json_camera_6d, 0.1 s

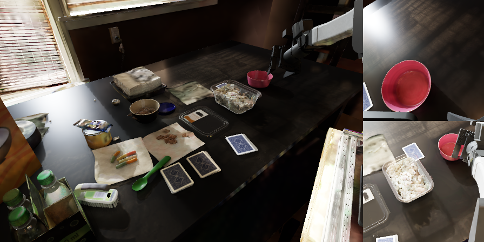R 427 -207 935, -8 9 99, 98 16 7, 74. Camera 480, -4 -81 -59
{"arm": {"position": [0.427, -0.207, 0.935], "rotation": [0.151, -0.983, 0.103, 0.985, 0.158, 0.069], "gripper": 0.074}}

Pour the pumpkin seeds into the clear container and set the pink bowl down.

{"arm": {"position": [0.425, -0.235, 0.919], "rotation": [0.145, -0.989, 0.025, 0.986, 0.147, 0.081], "gripper": 0.074}}
